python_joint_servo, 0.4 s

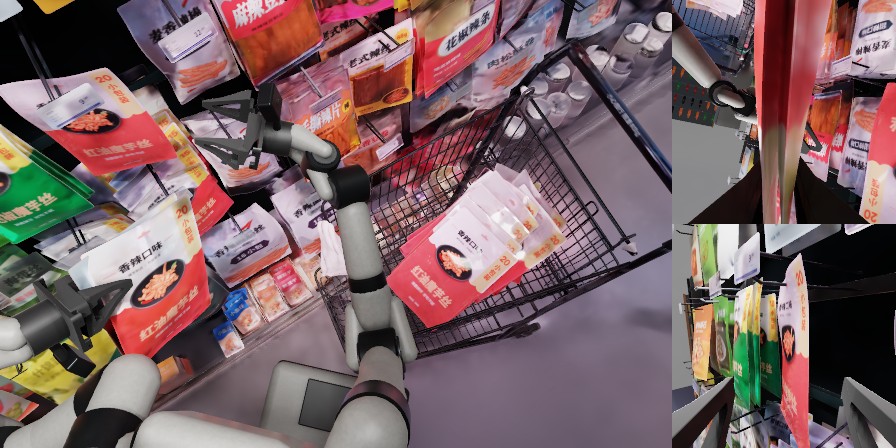R joints -17 -5 -18 -106 30 28 -63, 476 151 1303, -10 93 35, 99 13 -6, 66. L joints 37 58 118 -139 35 -84 -73, 208 201 1303, 73 -45 -52, 39 89 -22, 16. Camera 116 -202 1954, 32 17 -93, 19 -98 -11
right.servo_j([-0.290, -0.086, -0.315, -1.849, 0.526, 0.485, -1.104])
right.gripper.move(0.066)
left.servo_j([0.644, 1.016, 2.065, -2.429, 0.607, -1.458, -1.277])
left.gripper.move(0.016)

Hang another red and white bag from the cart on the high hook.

right.servo_j([-0.227, -0.013, -0.265, -1.987, 0.561, 0.537, -1.056])
right.gripper.move(0.085)
left.servo_j([0.641, 1.012, 2.062, -2.424, 0.611, -1.459, -1.272])
left.gripper.move(0.010)
